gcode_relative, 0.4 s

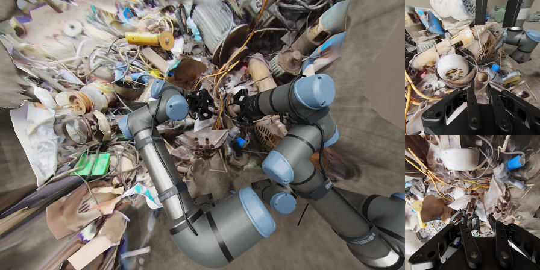R 513 15 375, 17 29 -94, -98 -1 -18, 50. L 554 56 258, -27 -79 -55, -94 35 -4, 28. Camera 401 223 923, 7 -11 -99, -21 -97 9

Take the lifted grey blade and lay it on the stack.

T1 G91 G1 X-41.5 Y-29.7 Z21.5 A-9.6 B-8.0 C24.9 S50.2
T2 G91 G1 X-12.4 Y12.9 Z-3.5 A2.5 B-2.1 C-22.4 S0.0
